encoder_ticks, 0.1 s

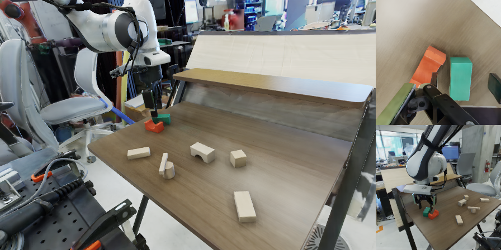R joints 20 48 -2 -92 1 141 66, 650 213 48, -1 0 -100, 75 66 -1, 70. Camera 283 -398 334, 57 69 -45, 74 -67 -10
2275,2596,2022,1000,2059,3648,2800,70

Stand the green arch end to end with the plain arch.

2273,2620,2023,1020,2059,3653,2794,69
